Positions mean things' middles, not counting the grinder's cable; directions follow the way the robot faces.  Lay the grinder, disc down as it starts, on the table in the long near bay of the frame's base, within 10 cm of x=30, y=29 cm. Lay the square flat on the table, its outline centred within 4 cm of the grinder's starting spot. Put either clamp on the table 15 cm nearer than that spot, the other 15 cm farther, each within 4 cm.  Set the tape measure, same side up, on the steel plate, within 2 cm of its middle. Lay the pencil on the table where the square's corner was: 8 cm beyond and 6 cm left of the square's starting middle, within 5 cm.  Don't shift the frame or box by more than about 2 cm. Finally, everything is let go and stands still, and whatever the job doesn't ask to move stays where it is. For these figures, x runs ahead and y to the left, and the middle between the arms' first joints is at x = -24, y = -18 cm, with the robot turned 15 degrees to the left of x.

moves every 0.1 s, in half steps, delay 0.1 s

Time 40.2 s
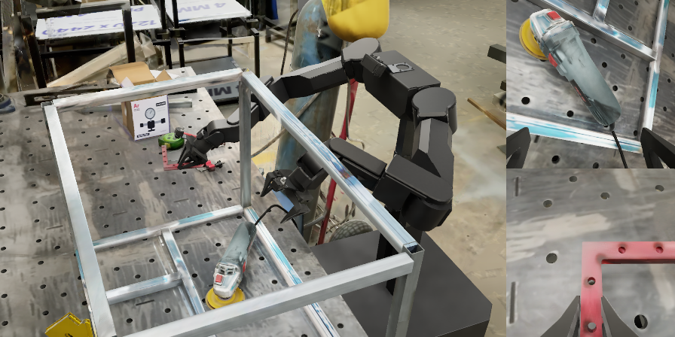C535 R443781654428568488483499599016e513739722 L517746554438578494444461573089e614716533

R553512440499490497490
R549512444499492497490
R551512450
R561512437
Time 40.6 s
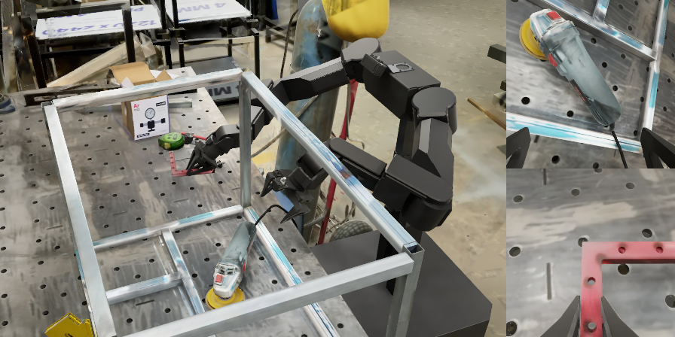C535 R451782645428569487481499598016e513740716 L517746554438578494444461573089e614716533

R553512442497492496490
R539532455497490496490
R524550474
R521558481
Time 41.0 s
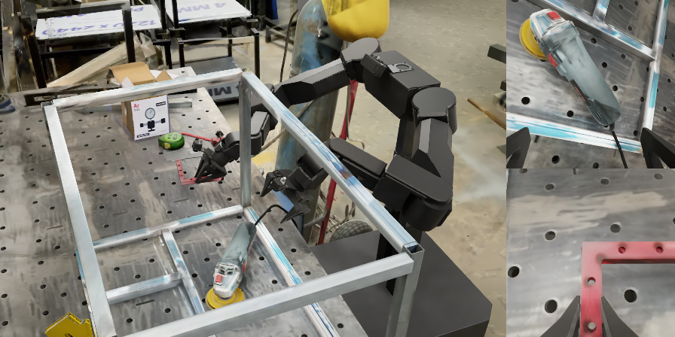C535 R458783636429569483476500597016e514742711 L517746554438578494444461573089e614716533

R516550481
R515534480
R505526489
R500526496
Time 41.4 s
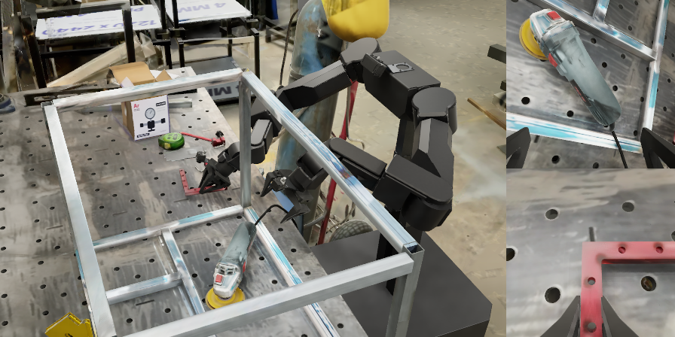C535 R461791633430569483476500597016e516747709 L517746554438578494444461573089e614716533

R501526498
R504528497
R505526496
R504524493
